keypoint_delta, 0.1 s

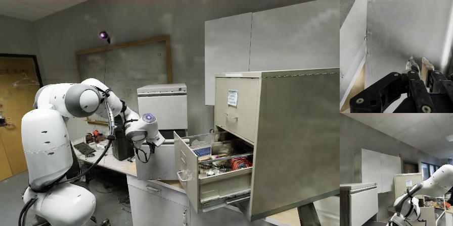R -137 493 1014, -5 81 58, -3 -58 81, 14. Camera 784, -1 23 97, 100 5 0

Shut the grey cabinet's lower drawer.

R504506545506493510507496502
